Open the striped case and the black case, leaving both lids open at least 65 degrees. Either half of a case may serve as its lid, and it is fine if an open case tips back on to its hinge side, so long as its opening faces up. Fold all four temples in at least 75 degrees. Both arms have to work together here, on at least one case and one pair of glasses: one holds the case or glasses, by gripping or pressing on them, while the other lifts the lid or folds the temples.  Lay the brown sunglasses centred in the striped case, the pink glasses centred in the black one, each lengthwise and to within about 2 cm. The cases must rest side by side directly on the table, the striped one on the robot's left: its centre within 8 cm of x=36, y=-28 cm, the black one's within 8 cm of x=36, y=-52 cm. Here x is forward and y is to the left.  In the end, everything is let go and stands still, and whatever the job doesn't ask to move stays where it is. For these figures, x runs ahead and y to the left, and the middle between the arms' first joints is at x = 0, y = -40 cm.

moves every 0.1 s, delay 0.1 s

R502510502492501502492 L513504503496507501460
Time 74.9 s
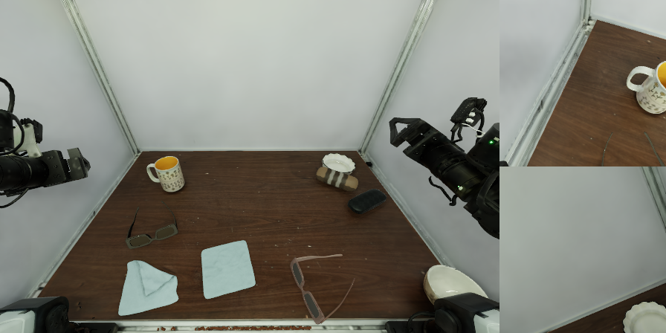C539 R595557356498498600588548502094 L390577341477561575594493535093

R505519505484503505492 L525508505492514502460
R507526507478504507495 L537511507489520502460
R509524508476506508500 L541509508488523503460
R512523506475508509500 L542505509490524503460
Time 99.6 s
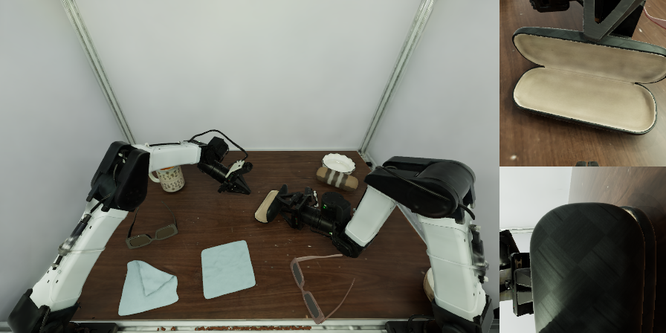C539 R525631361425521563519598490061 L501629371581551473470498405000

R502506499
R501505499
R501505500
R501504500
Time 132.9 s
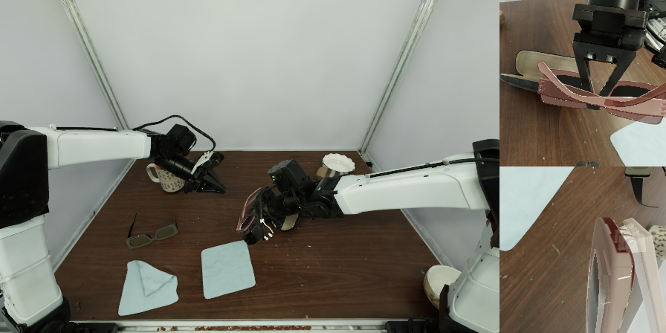C539 R501619341434567533439426529004 L483604349585549479477498403000

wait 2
L514501493
L527503487
L538505482
L531507484
L525518489500496502500
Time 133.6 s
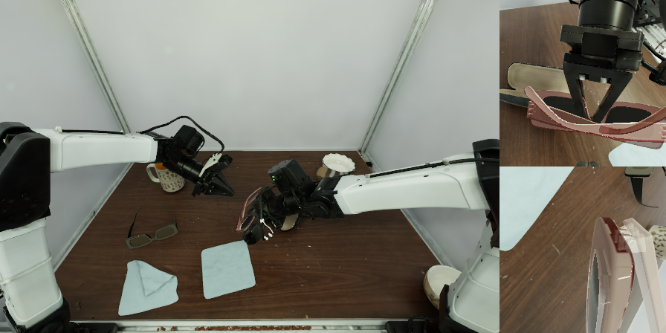C539 R501619341434567533439426529004 L491604344585547476473499404000

L521527496500494502500
L514526500501494503500
L513524500501495503500
L512522501501495503500
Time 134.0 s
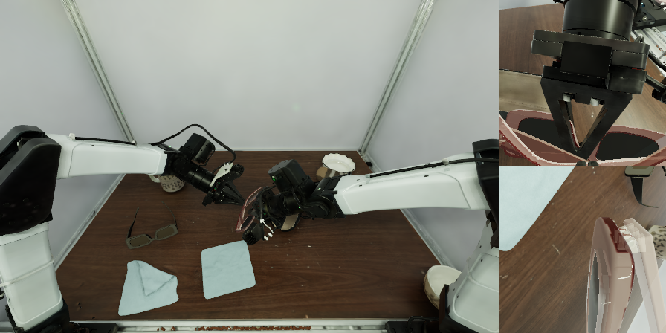C539 R501619341434567533439426529004 L498608341585546475473498404000

L506520502501495503500
L503518502500495504500
L487499508500495504500
L474482513500495504500
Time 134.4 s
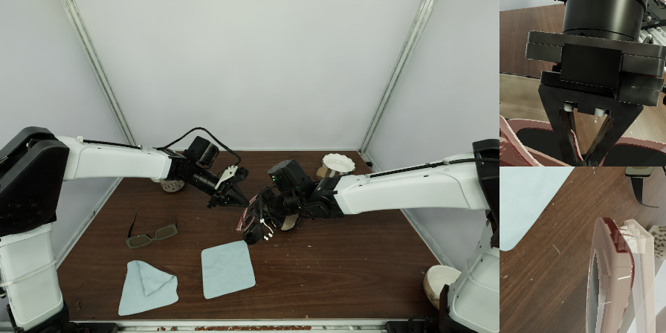C539 R501619341434567533439426529004 L500609341586546476474499404000

L466482516500496504500
L466479517502497502500
L471482511503499500500
L478485503
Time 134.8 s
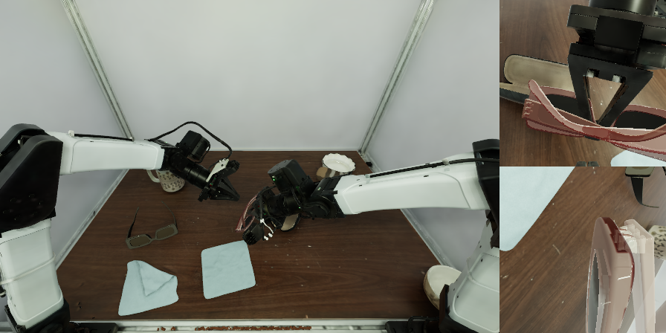C539 R501619341434567533439426529004 L492608346585549479478495403000

L484485500503501499500
L487484502504501499500
L488485503504501498500
L488485503504500498500
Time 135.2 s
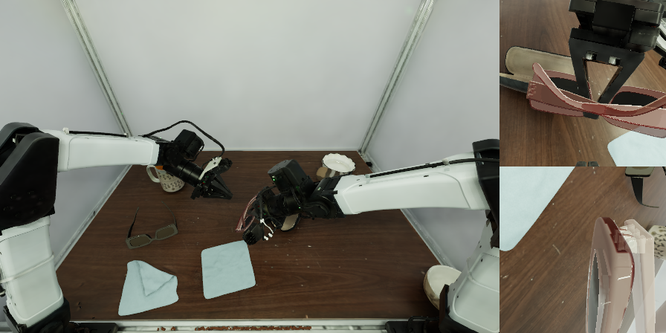C539 R501619341434567533439426529004 L488608347584550478477494403000

L488486503503500498500
L488488503
L491487502503500499500
L494488501503500499500
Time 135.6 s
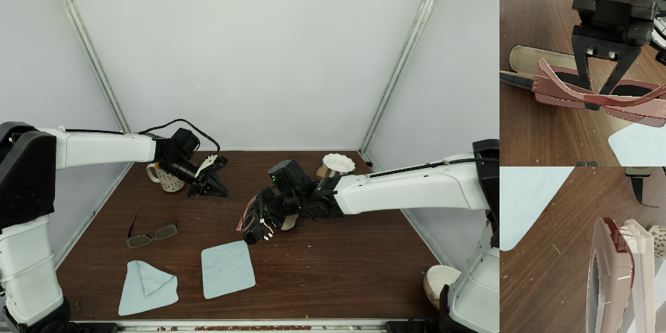C539 R501619341434567533439426529004 L485607348584549478477495403000

L496490500
L497490499
L497490500
L497490501
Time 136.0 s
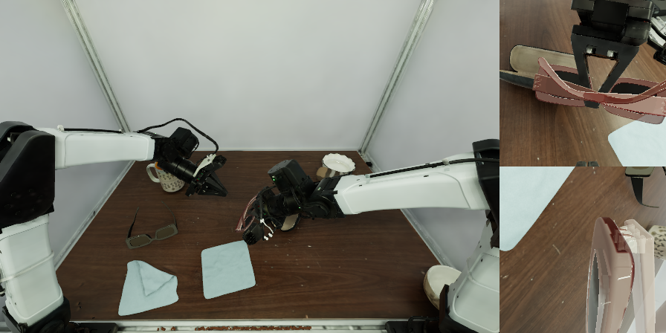C539 R501619341434567533439426529004 L484606348584549477477495403000

L498490501503499499500
L498490501
L499492500
L500497500
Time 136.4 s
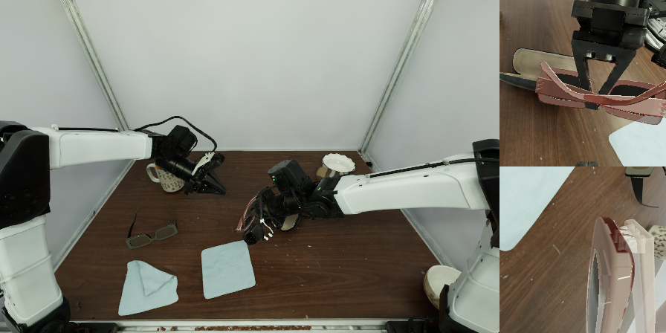C539 R501619341434567533439426529004 L484604348585549479477497403000

L500502501
L500505501
L500505501
L500505501
L500505501
L500505501
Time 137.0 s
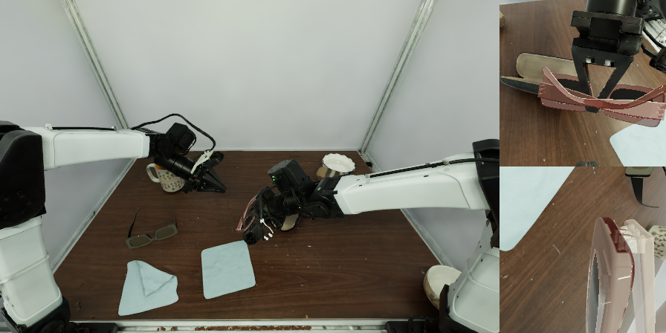C539 R501619341434567533439426529004 L484602348585549479477499403000

L500505500
L499505500
L499505500
R512493505494503495500 L499505499
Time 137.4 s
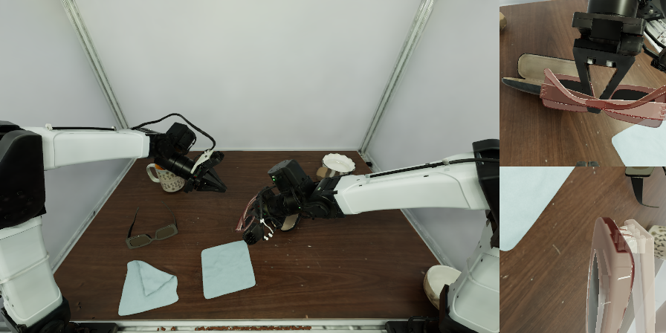C539 R501619341434567533439426529004 L484602349585549480477500403000

R524486511489506491500 L499505499
R535480519484510487500 L500505499
R540475523483512486500 L500505499
R545483519482512484500 L500505499
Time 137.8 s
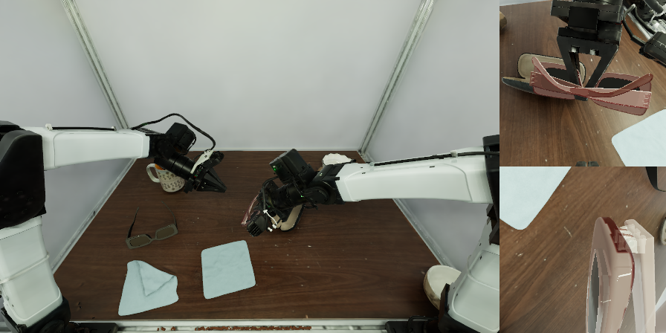C539 R507617346441575530436434539004 L484602349585549480477500403000

R548496512480511482500 L500504499
R537507502471526491500 L500503500
R524512496465542501500 L500502500
R513510490461556510500
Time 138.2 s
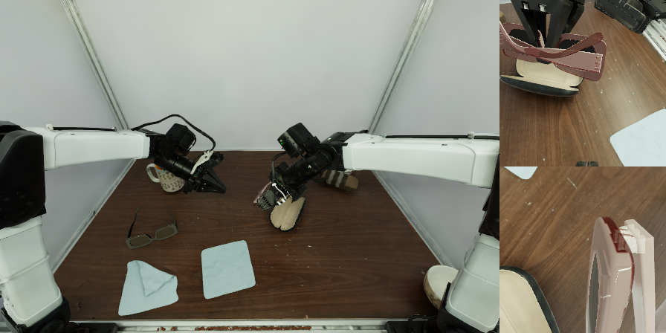C539 R518612353454585526440449561004 L484603348585549480477499403000

R505503493461565515500
R501499496462570517500
R500498498462572518500
R499497499462573519500
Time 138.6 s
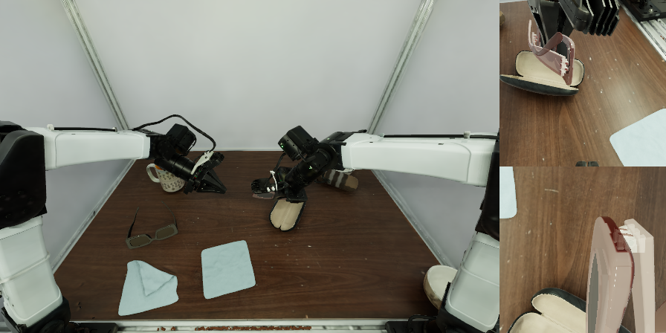C539 R520614351458588522493473596004 L484603348585549479477498403000

R498497500462574519500
R499497500462574519500
R499497501462575519500
R499497501462575519500
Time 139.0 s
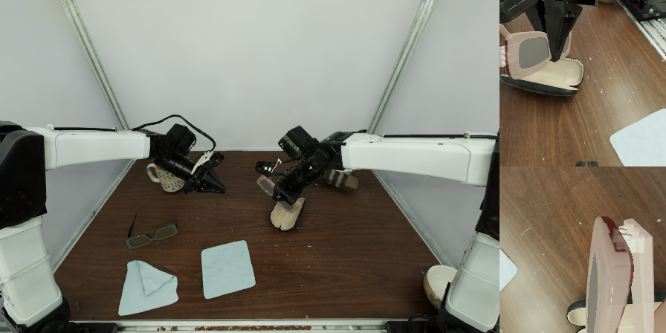C539 R520614350458588521559509580004 L484603348585549479477498403000

R499497501462575519500
R499497501463575519500
R500497501463575519500
R510501507471558509500
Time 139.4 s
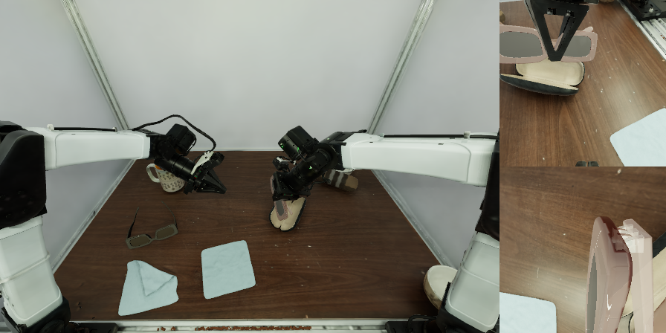C539 R520614350458588520590540515004 L484603348585549480477498403000

R519504511478541501500
R525506514484525494500
R521504513490515494500
R519505508493510493500
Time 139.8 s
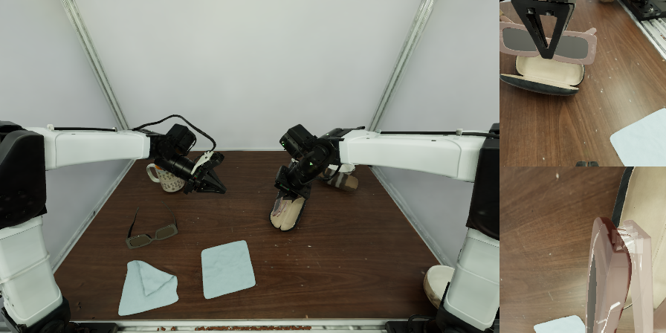C539 R524616353462591518586541469004 L484603348585549480477498403000

R516505505495506492500
R515505506496505492500
R515504508497505492500
R516504508497505492500
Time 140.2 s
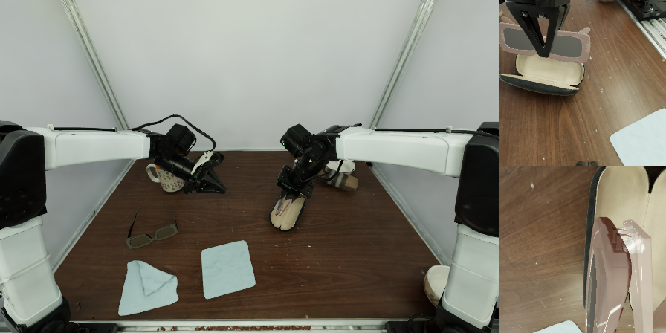C539 R527618354467593513585536461004 L484603348585549480477498403000

R516503508498505493500
R515503509498504493500
R516503508498504493500
R513502508499503493500
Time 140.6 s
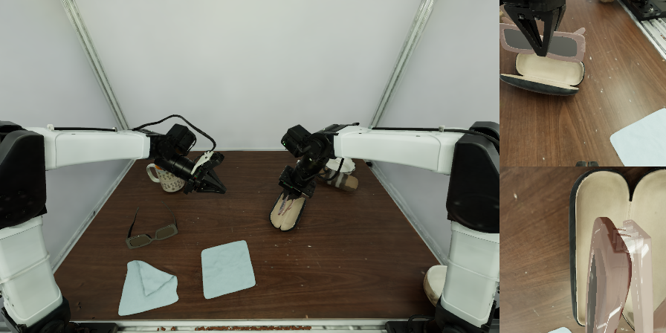C539 R529619355471595511585531457004 L484603348585549480477498403000

R511500506500502494500
R508499505501501495500
R507498504501501496500
R507498505501501496500
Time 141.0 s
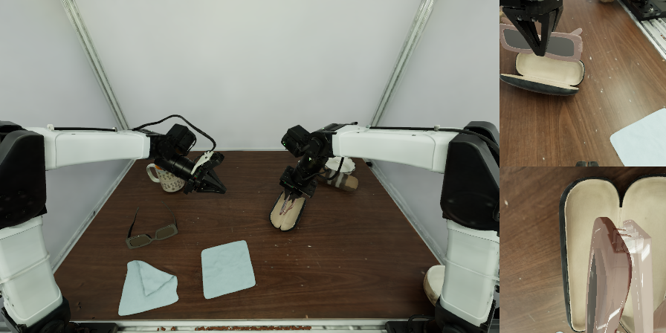C539 R530620355473596510585529456004 L484603348585549480477498403000

R507498505501501496500
R506498504501501497500
R505500502
R504501501
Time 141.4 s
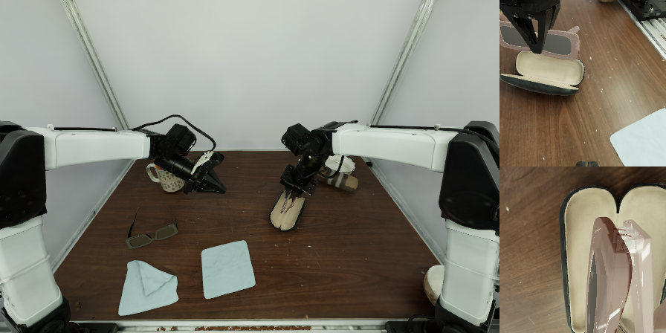C539 R532620357475596511585527455004 L484603348585549480477498403000

hold
hold
hold
hold
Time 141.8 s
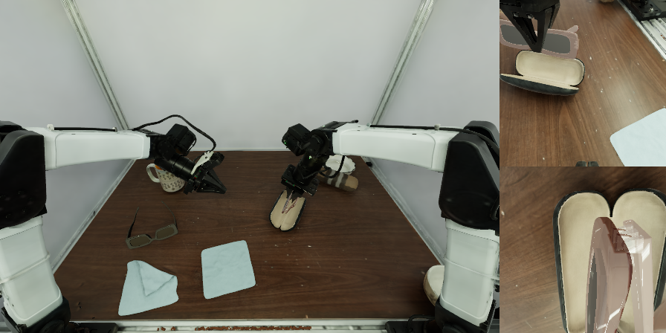C539 R533620357477597511585526454004 L484603348585549480477498403000

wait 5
R499515500
R499527501
R500535501
R502539498
R501534498
R500527500
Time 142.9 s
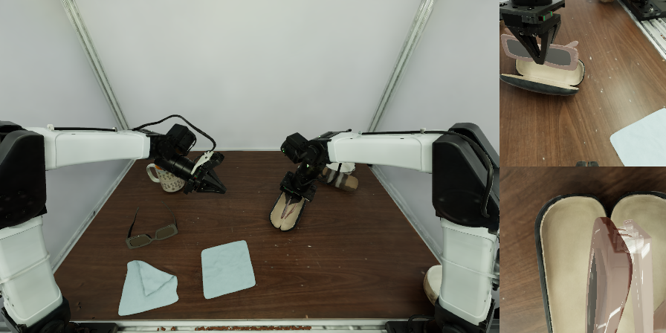C539 R533628357477597511585525454004 L484603348585549480477498403000

R500518500
R500517499
R501516497
R502518496
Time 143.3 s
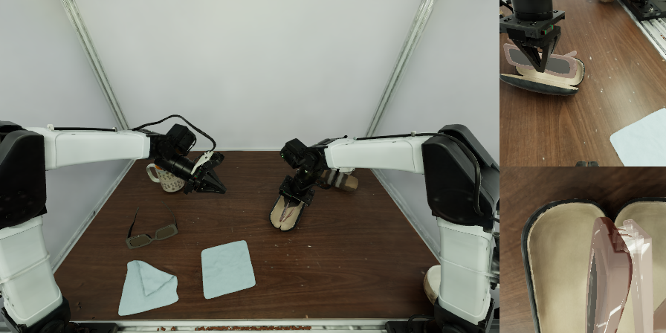C539 R532632358476596512585527455004 L484603348585549480477498403000

R503519495
R503519495
R503518495
R503516495
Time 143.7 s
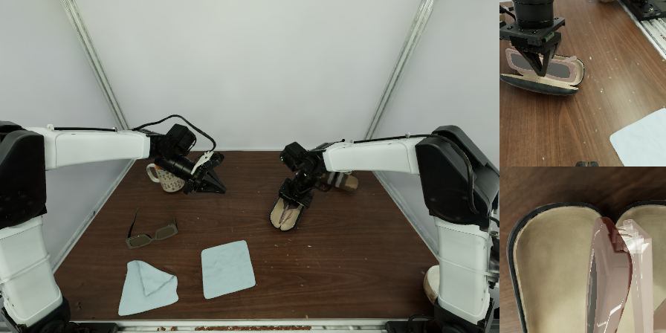C539 R532635358476596512585527455004 L484603348585549480477498403000

R503513495
R503510495
R503509495499500499514
R503509494499500499511
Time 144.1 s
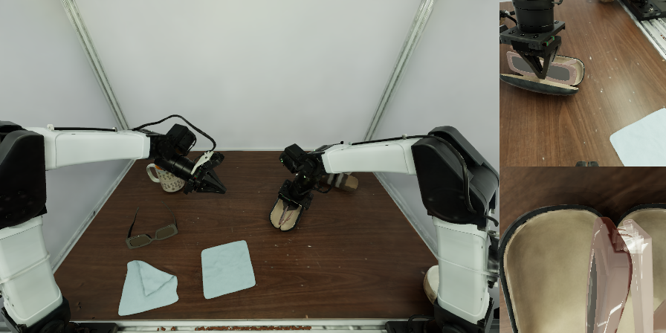C539 R532636358476596513585527455005 L484603348585549480477498403000

R504509494499500499508
R503508494
R502504497
hold
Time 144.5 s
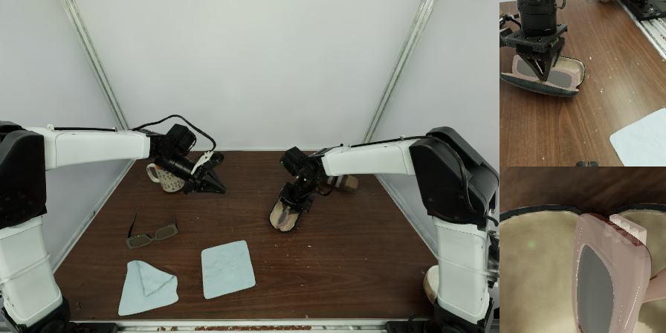C539 R533639357476596512585526455015 L484603348585549480477498403000

hold
hold
hold
hold
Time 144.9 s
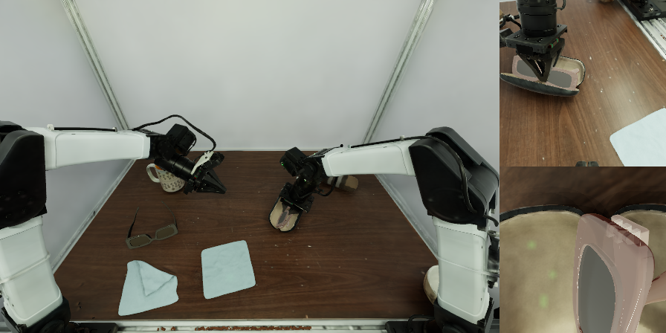C539 R532639357476596512585527455015 L484603348585549480477498403000

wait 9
R503490497 L486500494
R505481496 L473500488
R505479496 L469500486
R504467498 L462495481
R503459501 L461488479503502497500
